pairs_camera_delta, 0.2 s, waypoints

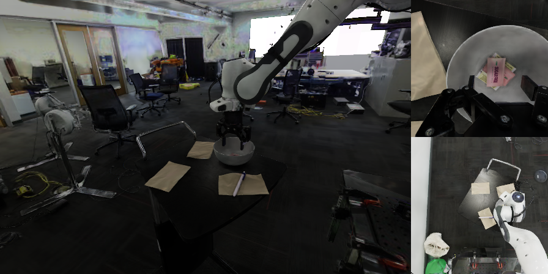R 115 41 841, 5 90 44, 87 17 -45, 77. Camera 455, -4 -91 -42

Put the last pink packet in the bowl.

position x=+8 y=-67 z=-40 rotation rx=-1.0 ry=+0.0 rz=+0.0 grip=-1
